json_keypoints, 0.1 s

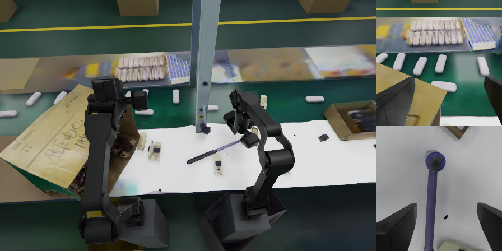R 294 -223 92, -6 -10 -99, -91 -40 10, 55. L 353 235 336, 86 1 -51, 1 -100 -1, 63. Camera -154 27 894, 55 -3 -84, -5 -100 0
{"right": {"points": [301.5, -210.7, 211.4, 328.4, -208.0, 88.6, 259.9, -237.9, 95.9]}, "left": {"points": [250.2, 232.9, 398.0, 353.7, 193.3, 336.0, 352.6, 276.1, 336.5]}}

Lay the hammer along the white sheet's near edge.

{"right": {"points": [314.0, -187.5, 146.6, 334.5, -188.0, 22.4, 264.1, -213.4, 34.0]}, "left": {"points": [250.1, 232.7, 398.2, 353.6, 192.7, 336.3, 352.5, 276.1, 336.8]}}
